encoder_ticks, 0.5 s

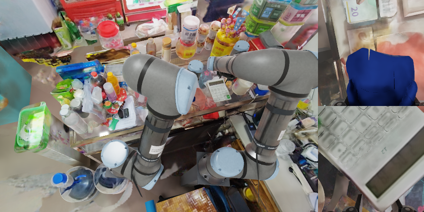R joints -90 -124 -103 -43 90 -152, 607 -365 13, 0 0 -100, 47 88 0, 45. L joints -114 -119 -113 -38 90 -124, 444 -106 14, 0 1 -100, 98 18 0, 73. Camera -147 47 994, 46 2 -89, 7 -100 1
1027,632,878,1564,3070,318,45,752,699,758,1612,3072,635,73

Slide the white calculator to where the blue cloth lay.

1027,632,878,1564,3070,318,45,764,721,772,1578,3072,652,33
